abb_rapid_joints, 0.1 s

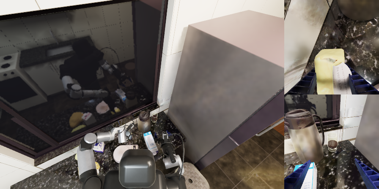R joints 9 -20 5 -135 -11 40 -82, 443 -215 182, 96 16 -25, 17 -99 1, 103. L joints 92 174 84 -91 58 52 45, 494 108 47, 45 -7 -89, -58 -78 -23, 62. Camera -59 -53 1253, 67 0 -74, -1 -100 -2
T_ROB_R: MoveAbsJ [9.3,-19.8,5.1,-135.3,-10.9,39.8,-82.0], vmax, fine, tool0;
T_ROB_R: g_MoveTo 103.4;
T_ROB_L: MoveAbsJ [92.3,173.7,83.6,-90.9,57.7,51.5,44.7], vmax, fine, tool0;
T_ROB_L: g_MoveTo 62.0;

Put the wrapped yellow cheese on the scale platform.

T_ROB_L: MoveAbsJ [91.2,163.4,82.8,-104.2,55.7,47.9,50.3], vmax, fine, tool0;
T_ROB_L: g_MoveTo 39.9;
